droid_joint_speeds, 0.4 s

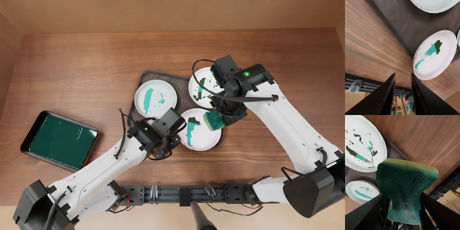R joints 23 93 81 -78 0 85, 262 -134 164, -1 0 -100, -88 -48 1, 47. L joints -45 79 51 -51 6 -84, 175 48 101, 7 -23 -97, 61 -76 22, 32. Camera 61 32 794, 31 1 -95, -2 -100 -1

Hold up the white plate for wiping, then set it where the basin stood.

[0.00, 0.00, 0.00, 0.00, 0.00, 0.00, 0.61, -0.06, 0.11, -0.03, 0.17, 0.00, -0.04, 0.66]
